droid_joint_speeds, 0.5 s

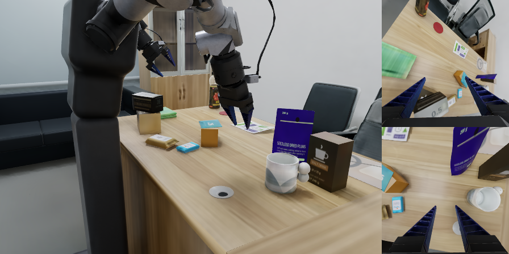R joints -55 -107 68 -131 -71 43 -47, 338 -340 163, 42 8 -90, 18 -98 -1, 50. L joints -7 49 34 -134 73 95 37, 369 301 275, 62 -29 -73, 29 -78 55, 103. Camera -227 -1045 427, 45 84 -29, 88 -48 0

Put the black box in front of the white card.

[0.00, 0.00, 0.00, 0.00, 0.00, 0.00, 0.00, 0.51, 0.24, 0.05, 0.08, -0.06, 0.30, 0.00, -0.95, 0.00]
